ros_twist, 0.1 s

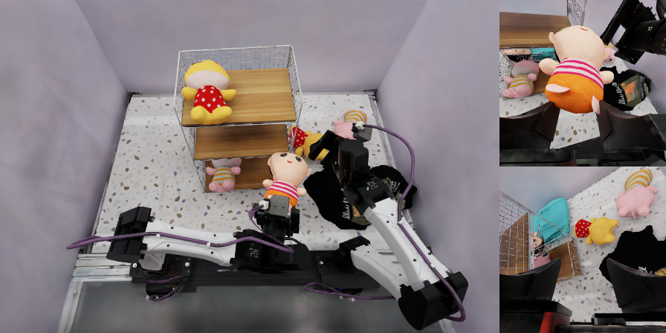R 300 -229 235, 90 0 -44, -20 -89 -41, 88. L 121 -77 250, 96 -23 -16, -21 -97 16, 62. Camera -150 6 980, 47 0 -88, -1 -100 -1

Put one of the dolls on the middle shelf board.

right_twist: {linear: {x: 0.000, y: 0.000, z: 0.000}, angular: {x: 0.00, y: 0.00, z: 0.00}}
right_gripper: {position: 0.089}
left_twist: {linear: {x: 0.013, y: 0.073, z: 0.096}, angular: {x: -0.14, y: 0.04, z: -0.05}}
left_gripper: {position: 0.021}
